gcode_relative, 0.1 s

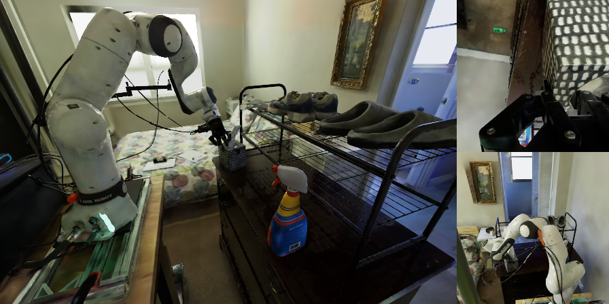R 462 325 120, 20 -56 -81, 95 33 0, 26. Camera 273 -552 528, 20 88 -43, 97 -25 -5

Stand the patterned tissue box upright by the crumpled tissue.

G91 G1 X-1.2 Y-1.3 Z15.8 A-0.1 B0.2 C3.9 S0.3
